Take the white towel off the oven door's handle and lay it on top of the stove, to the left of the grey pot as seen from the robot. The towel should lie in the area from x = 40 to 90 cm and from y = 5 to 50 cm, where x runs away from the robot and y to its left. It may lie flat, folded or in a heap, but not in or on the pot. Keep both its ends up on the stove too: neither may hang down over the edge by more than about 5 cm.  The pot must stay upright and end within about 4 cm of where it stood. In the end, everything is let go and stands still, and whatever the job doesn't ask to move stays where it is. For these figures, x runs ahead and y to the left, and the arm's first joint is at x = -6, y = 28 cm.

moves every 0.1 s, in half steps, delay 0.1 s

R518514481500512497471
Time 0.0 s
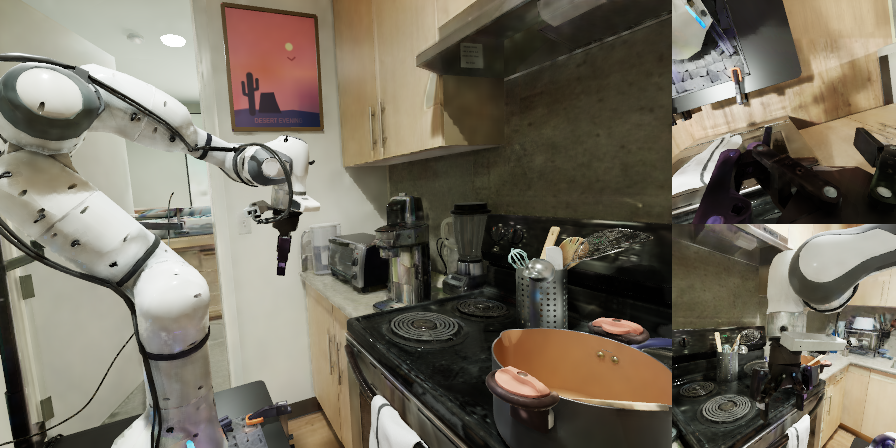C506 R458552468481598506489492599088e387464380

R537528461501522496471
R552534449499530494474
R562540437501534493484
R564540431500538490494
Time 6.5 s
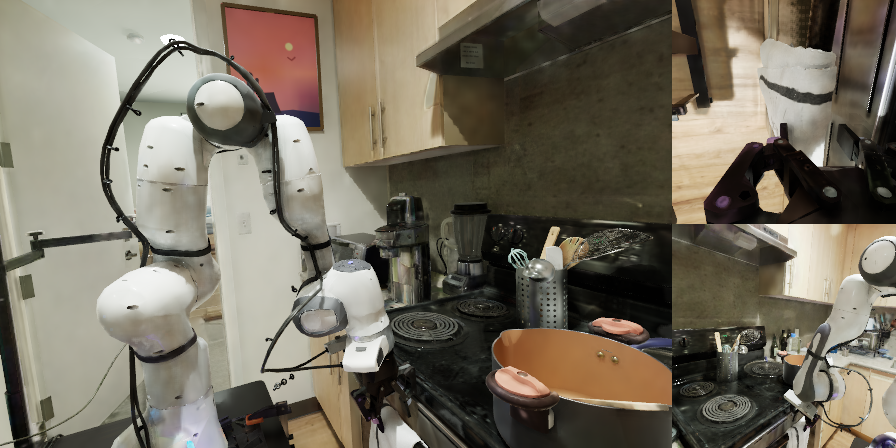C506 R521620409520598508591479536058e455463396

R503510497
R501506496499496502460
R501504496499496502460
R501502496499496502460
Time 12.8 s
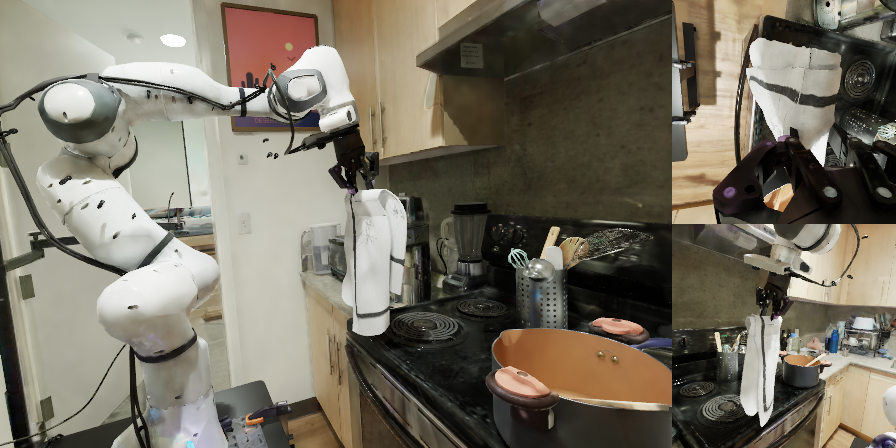C506 R519505458524596514584472546039e391462408

R601512554
R578508541
R576516539
R578522541
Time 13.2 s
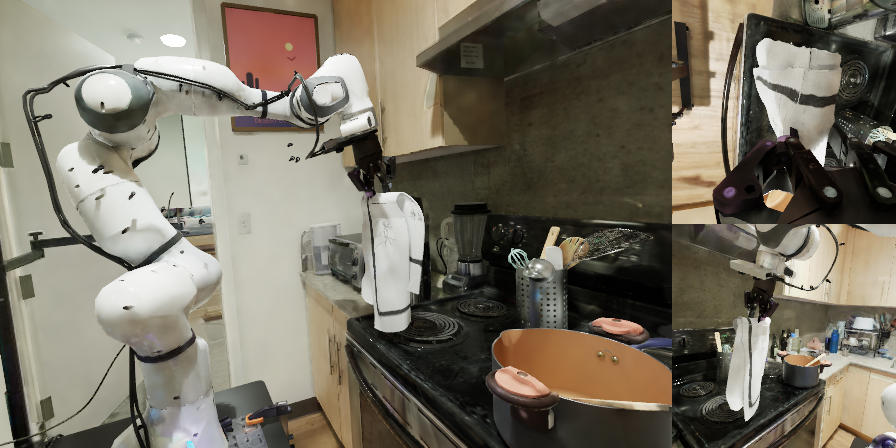C506 R530508464524596514584472546039e403459409

R584530546
R568524537
R568532537
R570538537
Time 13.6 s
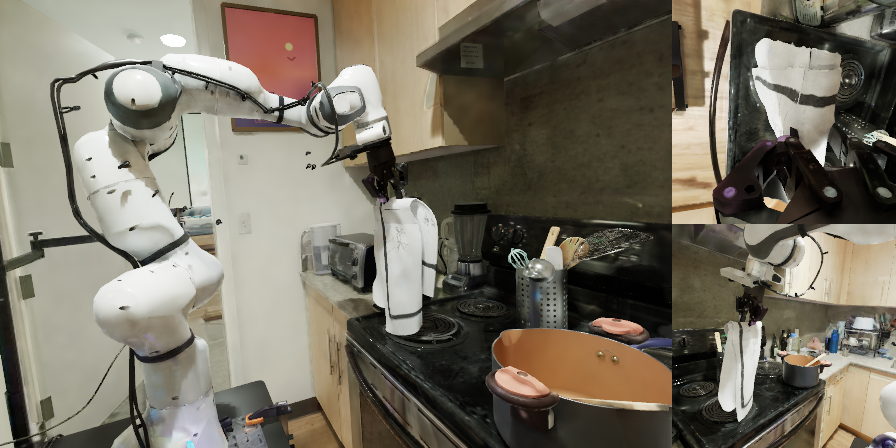C506 R538513469524596513584472546039e414457409

R575550541
R559540533
R559544535
R563546536
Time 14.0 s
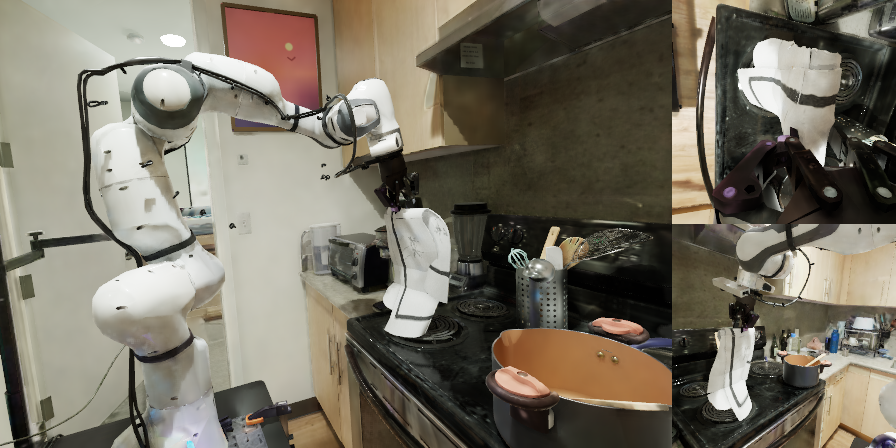C506 R546520473524596513584473546039e425457407

R570552541
R555540534
R558544537
R562546538
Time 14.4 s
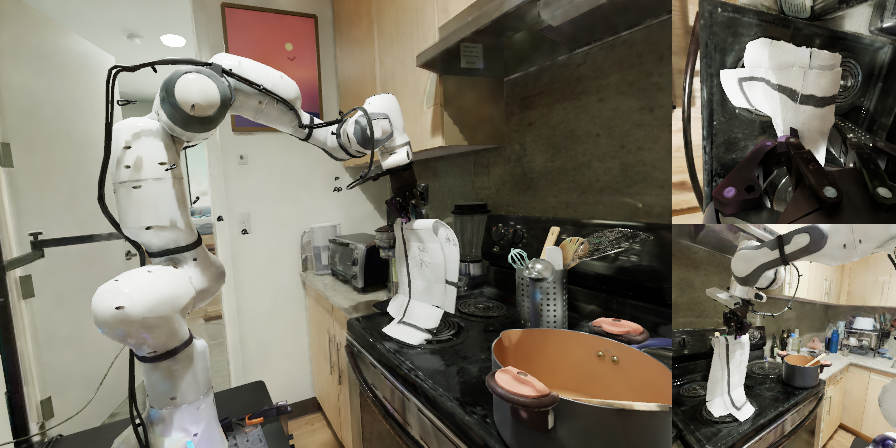C506 R553528477524596512584473546039e436458405

R567554542
R551540539
R551546545
R554548547
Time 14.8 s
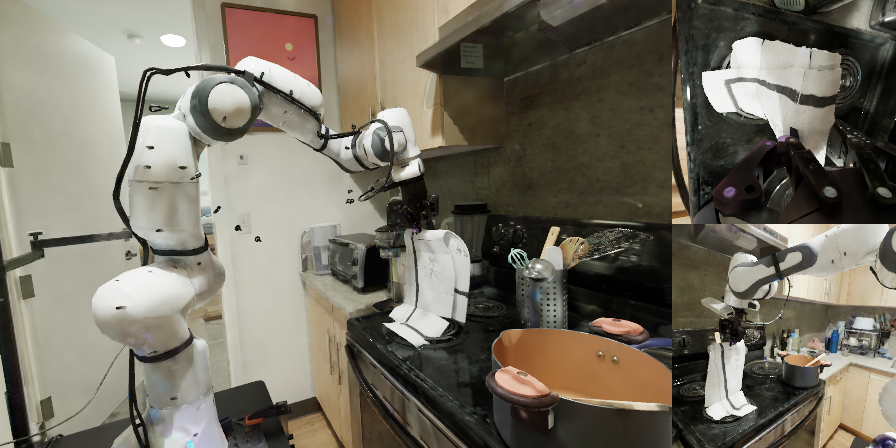C506 R561536480525596512585473546039e448461403

R559554551
R547542544
R551546542
R555548543
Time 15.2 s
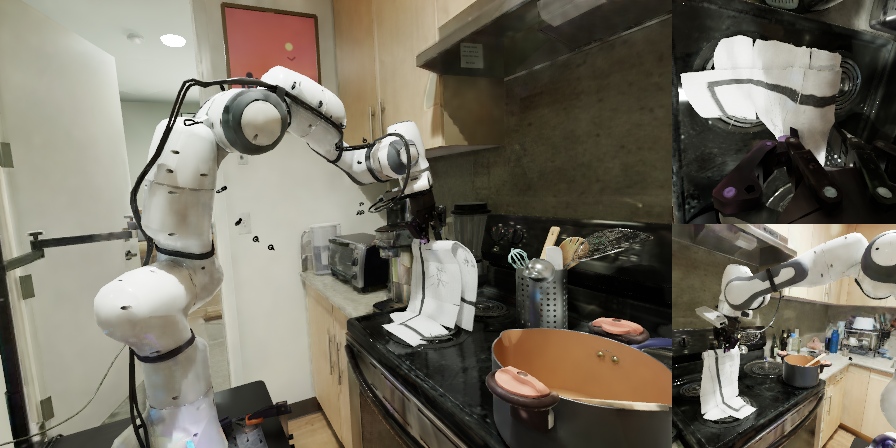C506 R567545485524596512585473546039e459466402

R561554545
R548548536
R549552538
R552554540
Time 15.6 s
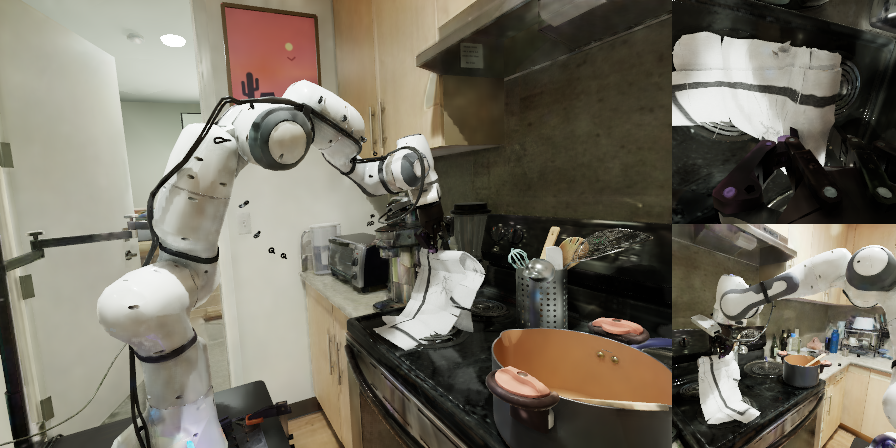C506 R574553489524596512585473546039e468472404

R558558543
R546542538
R546546538
R549550538
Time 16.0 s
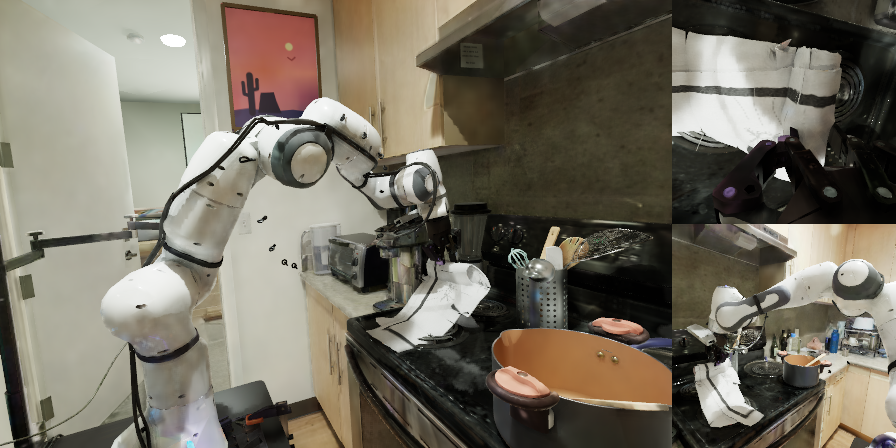C506 R580563492524596512585474546039e476479407

R554558539
R545542534
R542544534
R539542532
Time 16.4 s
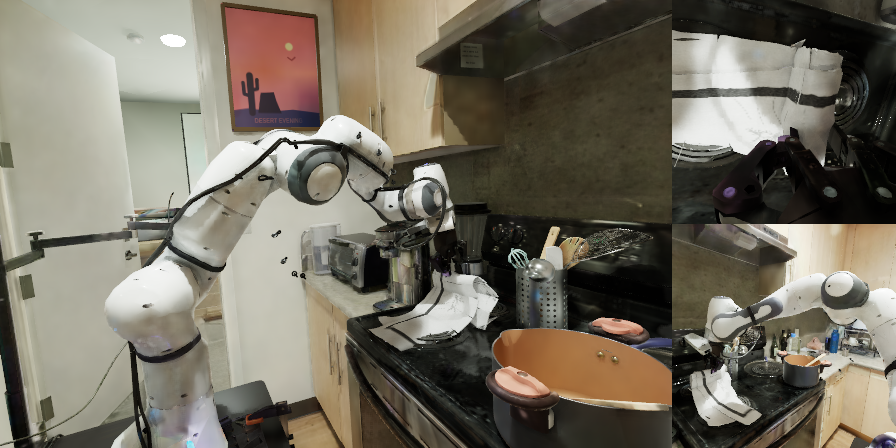C506 R585573495523596512585474546039e482486410

R536540529504500495490
R534536528504500495490
R531528525504500495490
R526512522504500495490
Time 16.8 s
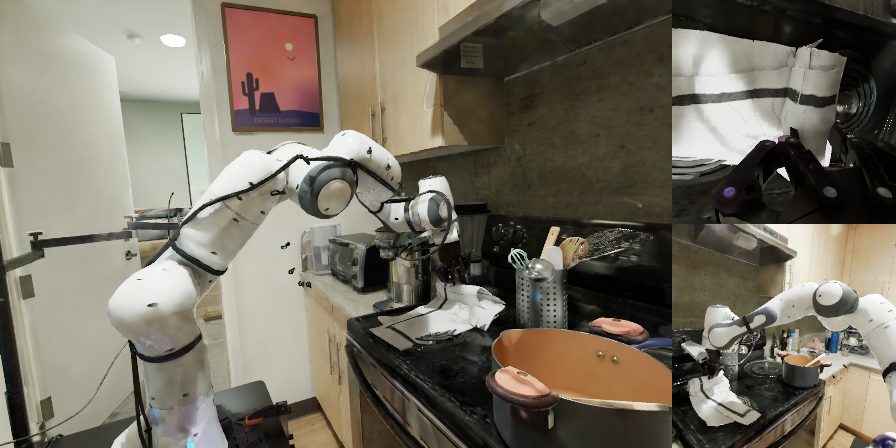C506 R588581497523597512585474546039e486492412

R523506519505500494490
R520500516505498494490
R519500515505498494490
R519502515504498495490
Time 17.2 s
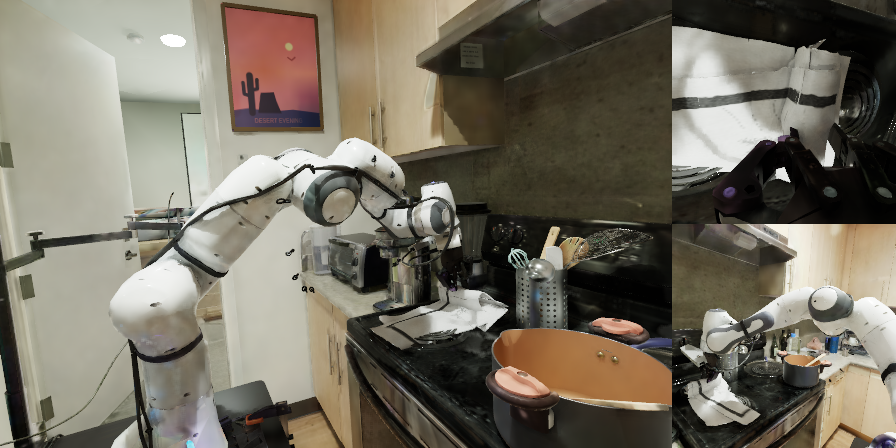C506 R590584498523597512585474546039e487494414

R520508516504498495490
R520514516504498495490
R519516518504498495490
R519516515505498497490
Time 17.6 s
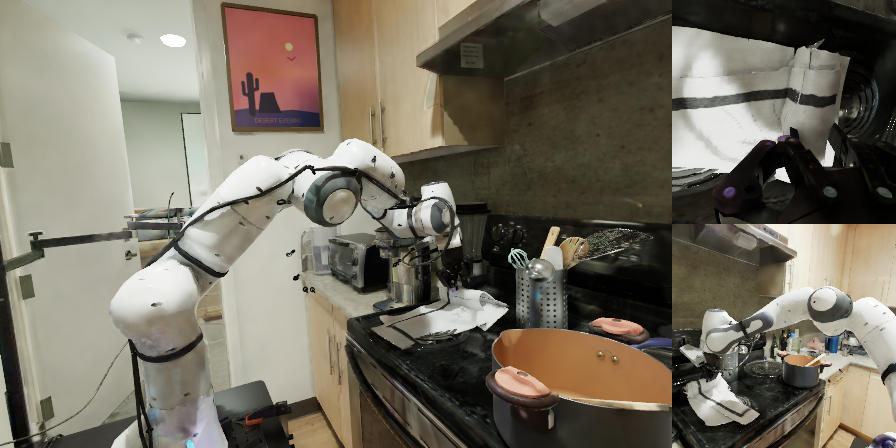C506 R590584499524596511585474546039e487495414

R517516514505498497490
R517516514505498497490
R517514511
R517514511
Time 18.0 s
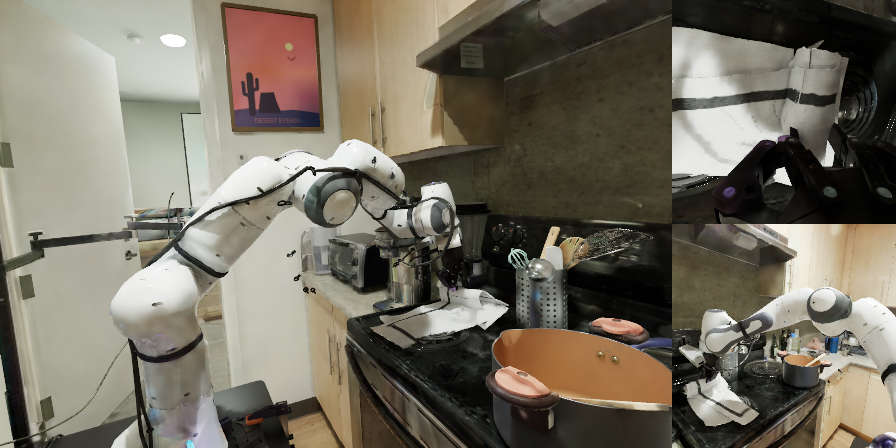C506 R591584499524596512585473546039e487495415

R515514510
R515514510
R515514510
R515512510505498497540
R514510509505498497540
R511494506505498497540
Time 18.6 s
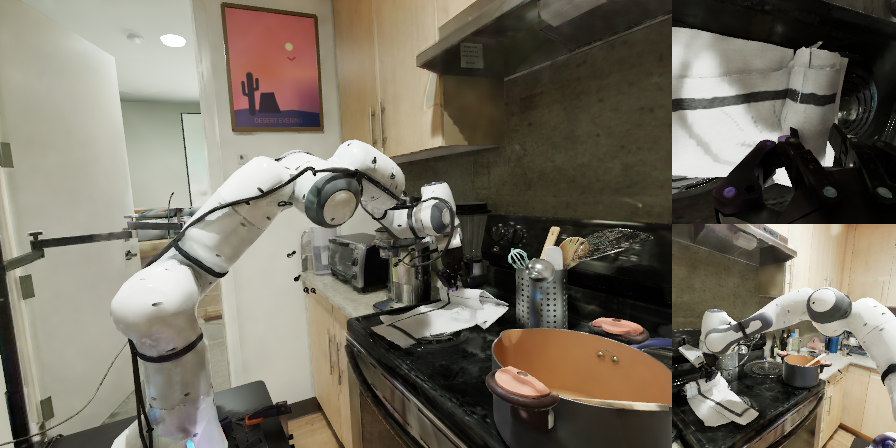C506 R591584500524596512585473546040e487495415

R506478505504498495540
R493430499504498495538
R479386494504498495528
R459354484503498497519
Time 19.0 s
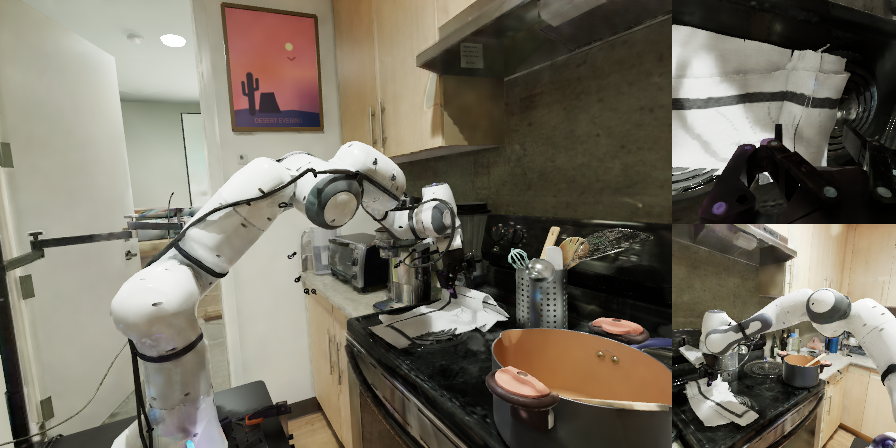C506 R592582500525596512585472545078e486494414

R436338474503498500510
R435378472
R424388464
R416394460499496504500
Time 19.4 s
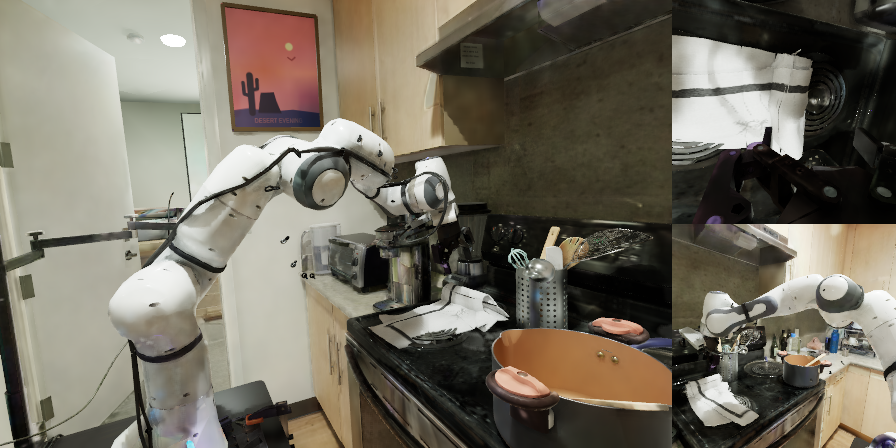C506 R588562499528595513585469544088e480485412

R428420465499494504500
R443446472499494504500
R455472479499494504500
R465490486500494503500
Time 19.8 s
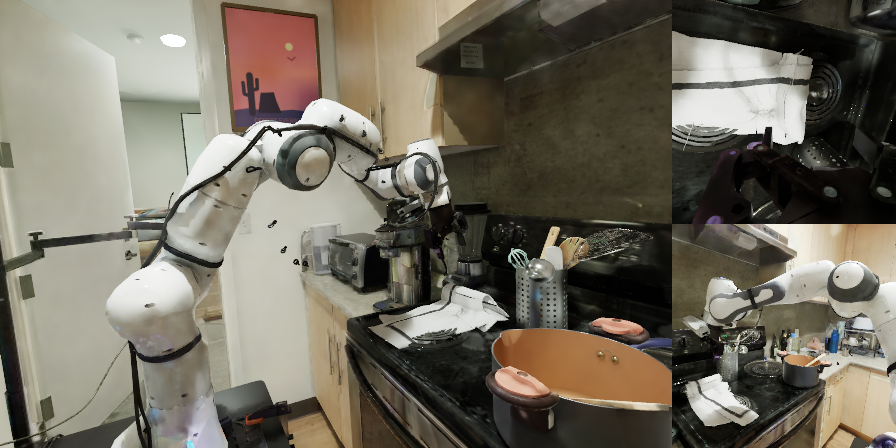C506 R583552496527595512585470544088e475478410

R469496490502494504500
R472492490502496504500
R478488492
R484488495
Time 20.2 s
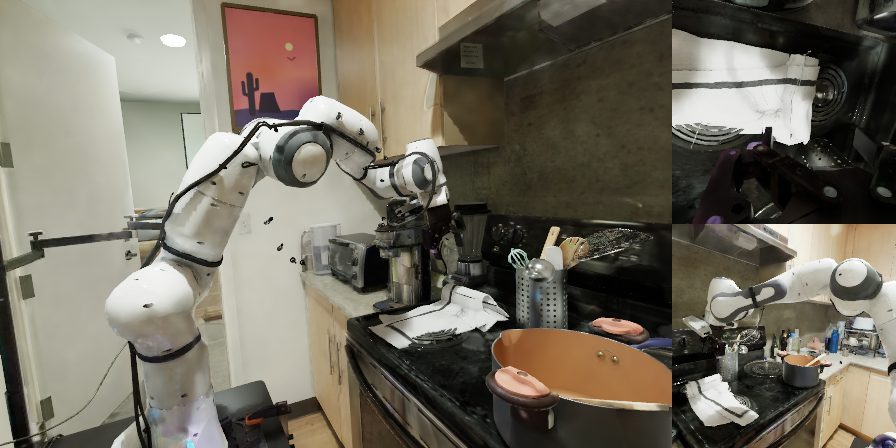C506 R581552494525596513585472545088e473477409

R488494498
R496500502
R502504504
R505504504
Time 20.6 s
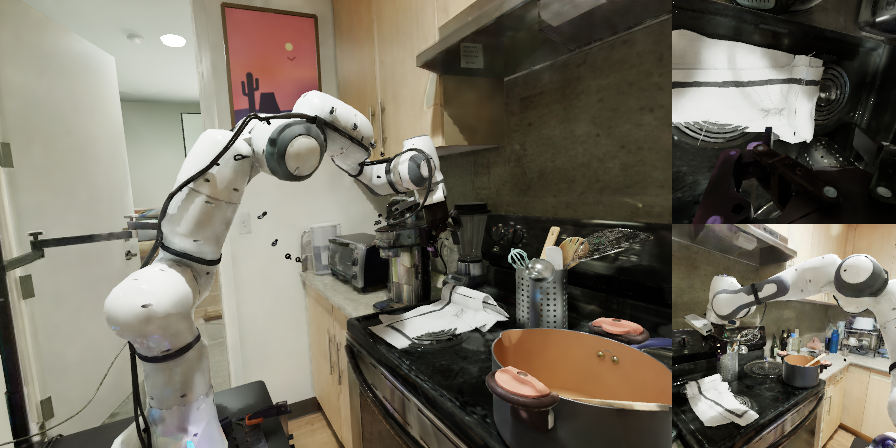C506 R578551494525596513584472546088e471475408

R507502504
R507502504
R507500504
R505502504
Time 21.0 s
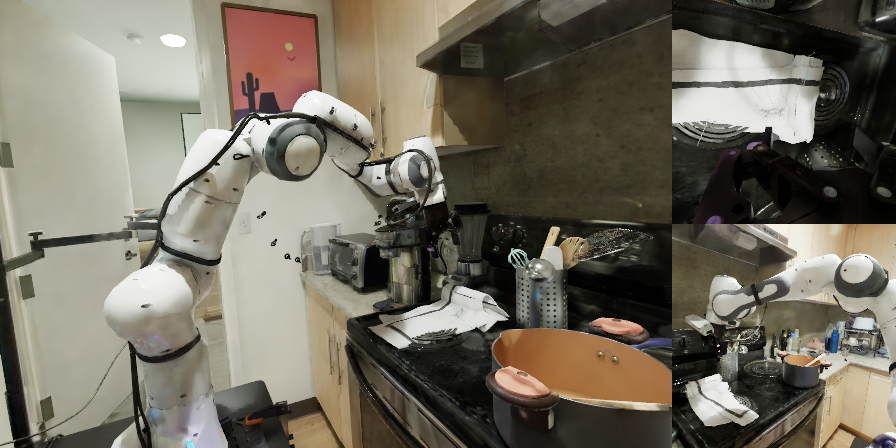C506 R579552494525596513584472546088e471475408

R505502504
R505502504
R505502504
R505502504
R505502504
R505500504
R505498504
R503498503
hold
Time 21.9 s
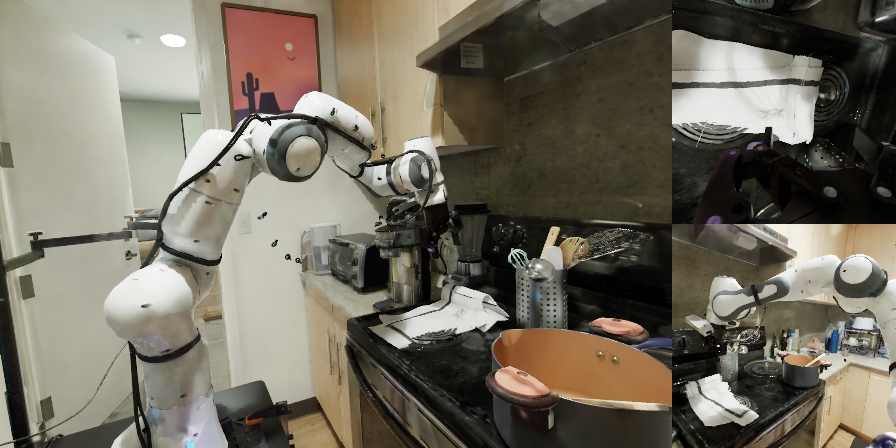C506 R579552494525596514585472545088e472475408

hold
hold
hold
hold
hold
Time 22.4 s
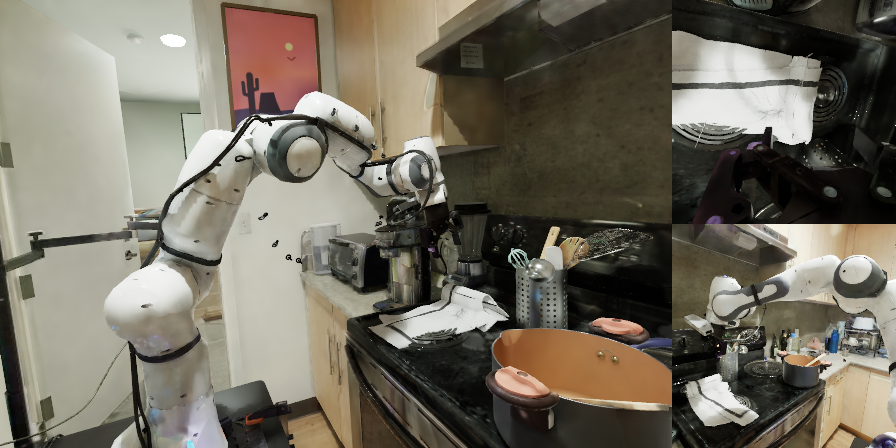C506 R579552495525596514584471545088e472475408

hold
hold
hold
hold
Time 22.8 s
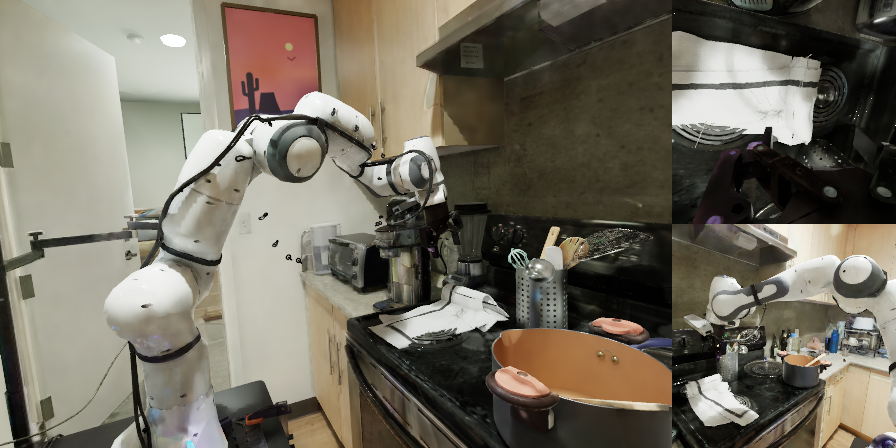C506 R579552495525596514584471545088e472475408

hold
hold
hold
hold
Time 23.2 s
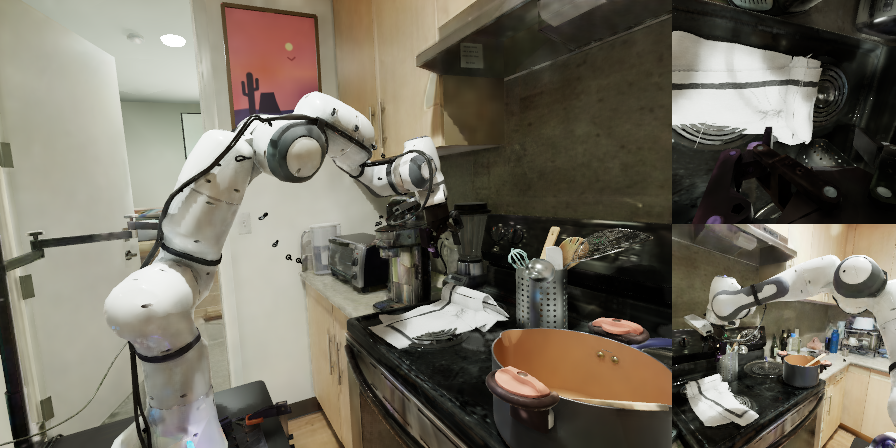C506 R579552494525596514584471545088e472475408

hold
hold
hold
hold
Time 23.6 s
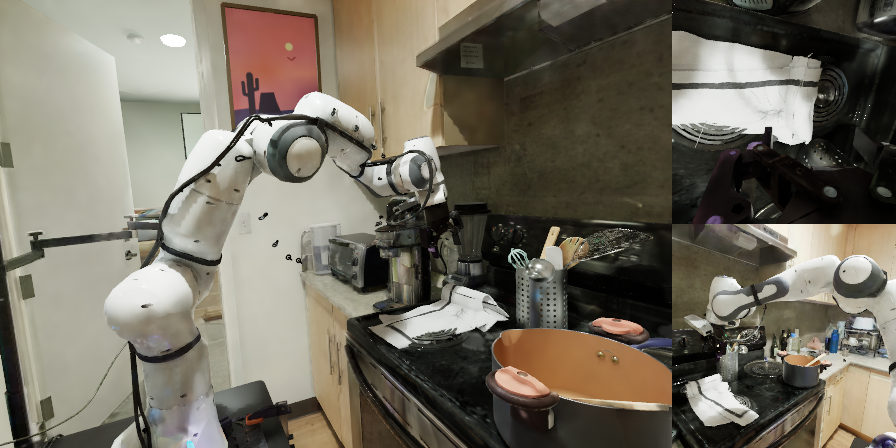C506 R579552494525596514584472545088e472475408

done
